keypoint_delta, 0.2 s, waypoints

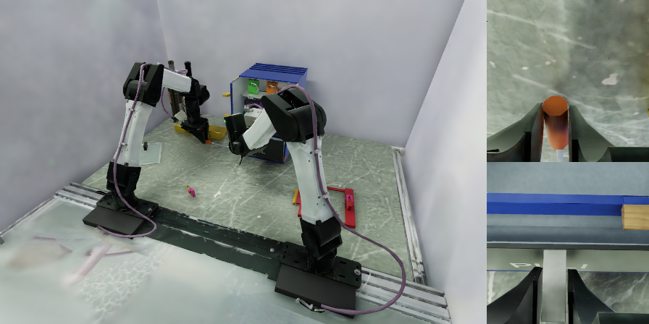R 44 532 881, 37 28 89, 92 -2 -38, 12. L -181 591 1014, -2 100 9, 40 -8 91, 15. Camera 627, 0 58 82, 100 0 0

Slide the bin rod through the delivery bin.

R499500501504499498496499502 L517484483502502483514500510
